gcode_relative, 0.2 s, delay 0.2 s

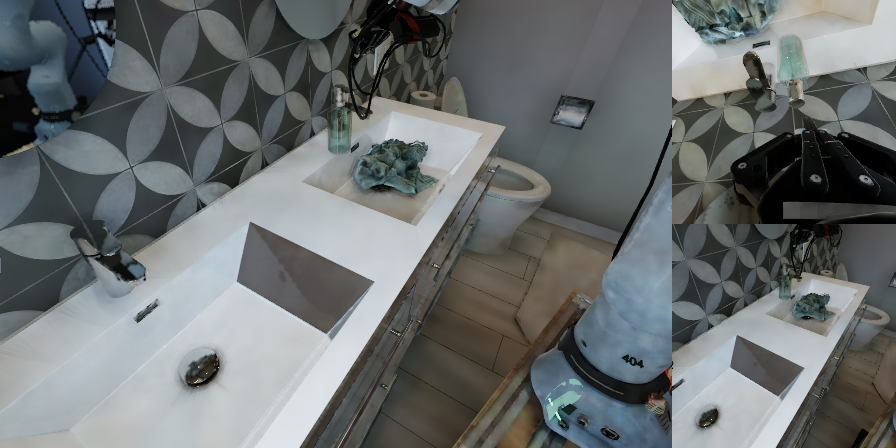R 726 -134 394, 56 8 -82, -7 100 5, 0. Camera 63 500 647, 57 -50 -65, -65 -76 0

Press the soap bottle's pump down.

G91 G1 X0.1 Y0.2 Z-0.3 A0.1 B0.1 C-0.2 S0.0
